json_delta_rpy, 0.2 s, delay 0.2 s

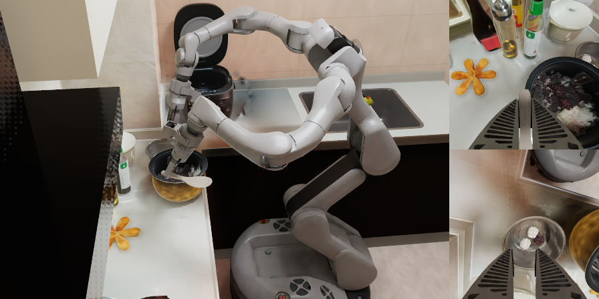R 580 -265 142, 28 13 -95, -26 96 5, 42. L 585 102 187, 40 -21 -89, -46 -89 1, 22. Camera 533 1569 1281, -9 -82 -56, -99 11 0

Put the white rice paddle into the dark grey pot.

{"right": {"grip": 0.36}, "left": {"position": {"x": -2.2, "y": -49.8, "z": 2.7}, "rotation": {"roll": -2.8, "pitch": -3.0, "yaw": -11.6}, "grip": 0.00}}
